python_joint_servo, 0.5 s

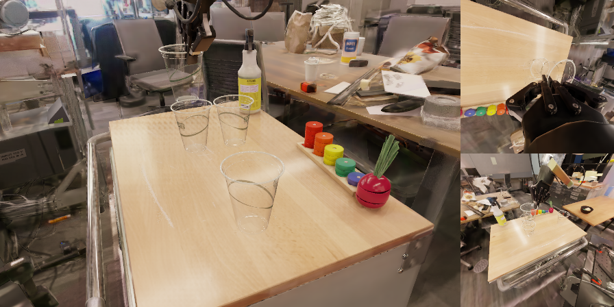R joints 13 4 -9 -122 32 131 3, 582 108 224, 13 38 -91, 29 87 41, 7. Camera 180 -361 334, 65 60 -47, 67 -74 -3
arm.servo_j([0.221, 0.067, -0.165, -2.122, 0.559, 2.283, 0.045])
arm.gripper.move(0.007)

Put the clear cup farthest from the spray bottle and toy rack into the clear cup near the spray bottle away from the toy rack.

arm.servo_j([0.231, 0.112, -0.159, -2.056, 0.536, 2.270, 0.104])
